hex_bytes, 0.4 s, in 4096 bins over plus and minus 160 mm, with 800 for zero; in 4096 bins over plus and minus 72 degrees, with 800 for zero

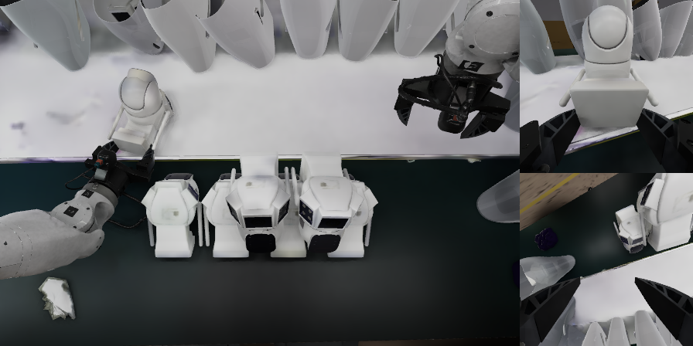R 303 567 293, 11 99 -10, -93 14 34, 90. L -296 825 364, 21 42 88, 97 0 -24, 78. Camera 851, 0 94 34, 100 0 0

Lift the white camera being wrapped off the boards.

8008008008008008000168597F57E47FF7F480096A
